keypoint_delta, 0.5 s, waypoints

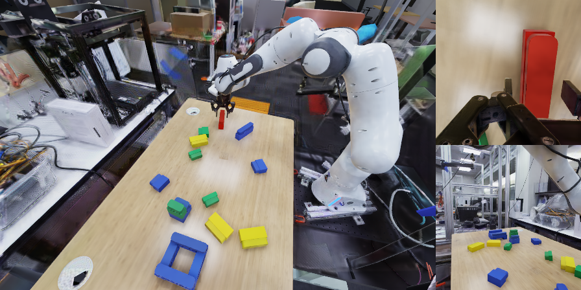R 51 639 872, 0 100 0, 100 0 -8, 59. Camera 696, 3 72 69, 100 -4 0

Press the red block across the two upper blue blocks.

R501523496505500500496500500
